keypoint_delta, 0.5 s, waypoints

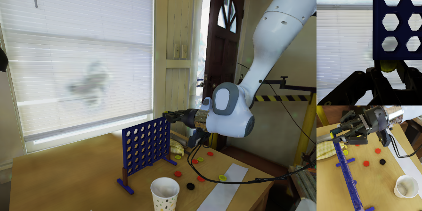R 45 223 711, -70 11 70, -70 1 -71, 31. Camera 479, 0 25 97, 100 -1 0

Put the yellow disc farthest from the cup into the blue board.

R499498499479500479522500522
